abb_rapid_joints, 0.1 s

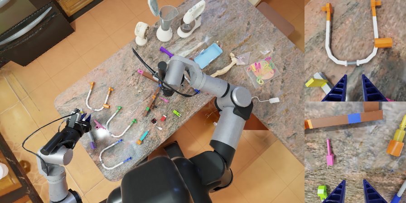R joints -64 -67 40 -103 -83 104 -73, 367 -276 100, 1 -1 -100, 52 -86 2, 26. L joints -19 49 0 -118 61 73 106, 446 210 83, 55 -44 -71, -69 -72 -9, 23. Camera 223 -84 960, 15 -7 -99, -43 -90 0
T_ROB_R: MoveAbsJ [-63.6,-67.0,40.0,-102.7,-83.3,103.7,-73.2], vmax, fine, tool0;
T_ROB_R: g_MoveTo 26.1;
T_ROB_L: MoveAbsJ [-18.8,48.8,0.4,-118.1,61.1,73.3,105.6], vmax, fine, tool0;
T_ROB_L: g_MoveTo 23.5;

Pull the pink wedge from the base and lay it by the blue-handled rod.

T_ROB_R: MoveAbsJ [-71.5,-58.3,50.4,-94.0,-84.3,108.2,-72.0], vmax, fine, tool0;
T_ROB_R: g_MoveTo 25.8;
T_ROB_L: MoveAbsJ [-25.1,50.0,-5.2,-118.3,62.6,80.2,104.5], vmax, fine, tool0;
T_ROB_L: g_MoveTo 22.1;
